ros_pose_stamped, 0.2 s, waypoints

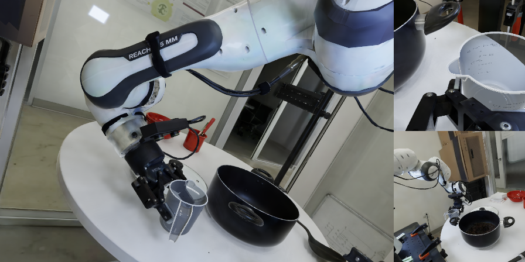R 437 122 60, -79 -46 -41, -48 87 -4, 75. Camera 131 453 336, 72 -65 -23, -53 -74 41
pose: {position: {x: 0.4366, y: 0.1220, z: 0.0599}, orientation: {x: 0.199, y: -0.815, z: 0.154, w: 0.522}}
gripper: {position: 0.0754}

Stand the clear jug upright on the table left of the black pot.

pose: {position: {x: 0.4337, y: 0.1276, z: 0.0353}, orientation: {x: 0.212, y: -0.811, z: 0.141, w: 0.527}}
gripper: {position: 0.0348}
